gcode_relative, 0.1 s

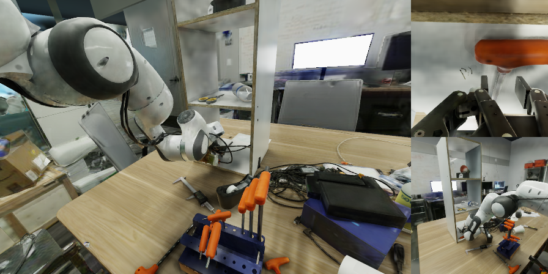R 826 105 42, 61 2 -79, -4 100 0, 34. Camera 204 -277 479, 73 53 -42, 55 -83 -8

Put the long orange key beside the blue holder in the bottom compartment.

G91 G1 X-18.2 Y-1.9 Z9.1 A0.1 B0.8 C0.0 S34.0
